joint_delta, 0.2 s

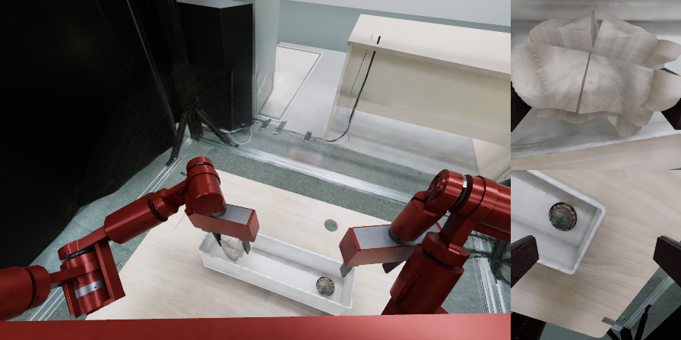R joints 124 -113 -87 -121 -43 148 -32, 300 -249 170, 0 0 -100, 7 -100 0, 93. L joints -122 -104 154 -87 -30 104 -53, 397 55 88, -5 -15 -99, -34 -93 16, 73. Torso joints 590. Base. Camera 111 3 727, 66 -1 -75, -1 -100 0

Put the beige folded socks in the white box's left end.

R500500500500500500500501 L509504504513508481508497 B500500500
